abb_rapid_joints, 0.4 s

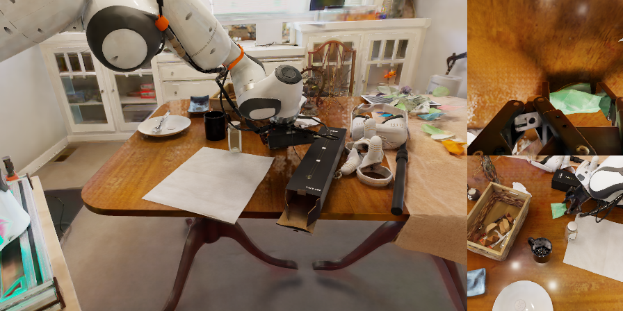R joints -23 69 26 -71 15 152 -87, 807 -15 17, 34 41 -85, -83 55 -7, 53. Camera 135 -682 470, 51 72 -46, 80 -60 -4
MoveAbsJ [-23.4,68.6,25.7,-71.4,15.3,151.5,-87.1], vmax, fine, tool0;
g_MoveTo 52.8;

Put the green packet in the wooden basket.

MoveAbsJ [-24.3,60.9,26.7,-79.6,16.8,154.9,-83.4], vmax, fine, tool0;
g_MoveTo 12.7;
